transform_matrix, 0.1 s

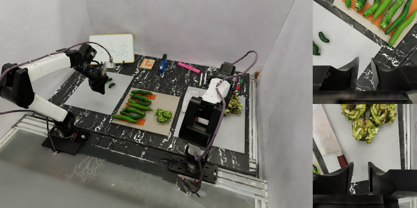R 279 -355 133, 56 -13 -82, -21 -98 1, 36. L 227 210 130, 32 -47 -82, -82 -57 0, 28. Camera -427 -285 829, 66 21 -72, 30 -95 -1
right matrix: 0.802 -0.206 0.561 0.279 -0.162 -0.978 -0.128 -0.355 0.575 0.011 -0.818 0.133; gripper: 0.036
left matrix: 0.467 -0.823 0.324 0.227 -0.674 -0.569 -0.472 0.210 0.572 0.003 -0.820 0.130; gripper: 0.028

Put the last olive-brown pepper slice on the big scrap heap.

done
